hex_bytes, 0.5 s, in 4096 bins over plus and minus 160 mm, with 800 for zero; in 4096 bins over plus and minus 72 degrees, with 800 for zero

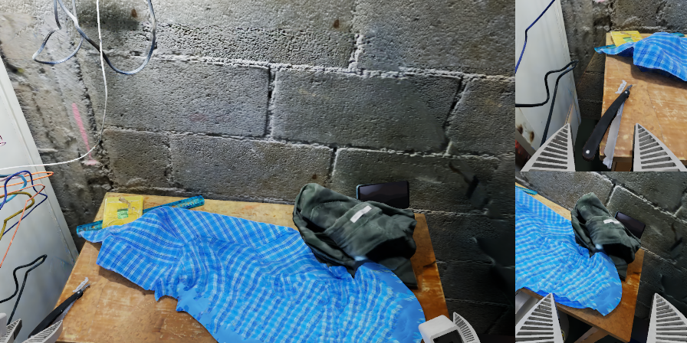R 277 689 361, 4 64 77, 91 -35 24, 119. L -434 877 472, 2 61 79, 100 0 -2, 76. Camera 917, 1 68 74, 100 -2 0

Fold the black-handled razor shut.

80080080080080080002B7EF802811800800800601
